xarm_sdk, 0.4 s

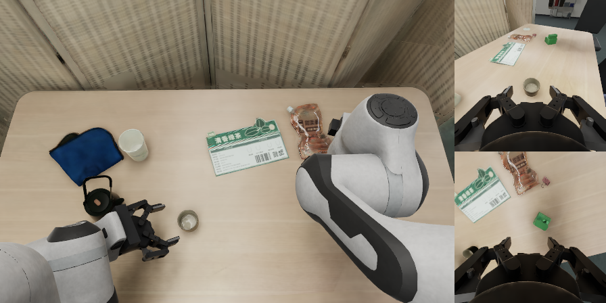R 434 -262 191, -1 0 -100, -35 -94 0, 85. L 389 128 90, 33 -72 -61, -91 -41 0, 85. Camera 213 -20 903, 41 -2 -91, -6 -100 -1
right.set_servo_cartesian([433.6, -262.3, 191.0, 180.0, 0.5, -20.7])
right.set_gripper_position(849)
left.set_servo_cartesian([388.5, 127.6, 90.2, 180.0, -52.1, -65.5])
left.set_gripper_position(849)

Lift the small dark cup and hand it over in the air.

right.set_servo_cartesian([433.8, -262.4, 191.0, 180.0, 0.5, -20.7])
left.set_servo_cartesian([389.6, 125.2, 85.6, 180.1, -52.0, -65.9])
